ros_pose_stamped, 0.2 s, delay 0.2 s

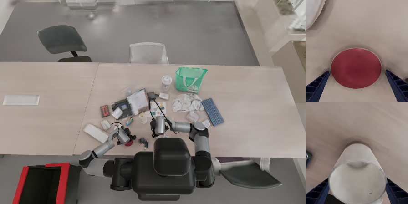R 256 -11 98, 0 0 -100, 50 -87 0, 88. L 199 278 12, 0 0 -100, 34 -94 0, 102. Camera 66 55 1358, 36 0 -93, 0 -100 0
right_pose: {position: {x: 0.2559, y: -0.0112, z: 0.0980}, orientation: {x: 0.966, y: 0.259, z: -0.001, w: 0.001}}
right_gripper: {position: 0.0880}
left_pose: {position: {x: 0.1986, y: 0.2779, z: 0.0124}, orientation: {x: 0.985, y: 0.175, z: 0.000, w: 0.002}}
left_gripper: {position: 0.1023}

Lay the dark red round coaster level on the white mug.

right_pose: {position: {x: 0.2559, y: -0.0112, z: 0.0980}, orientation: {x: 0.966, y: 0.258, z: -0.001, w: 0.001}}
right_gripper: {position: 0.0698}
left_pose: {position: {x: 0.1987, y: 0.2780, z: 0.0116}, orientation: {x: 0.984, y: 0.175, z: 0.000, w: 0.002}}
left_gripper: {position: 0.0719}
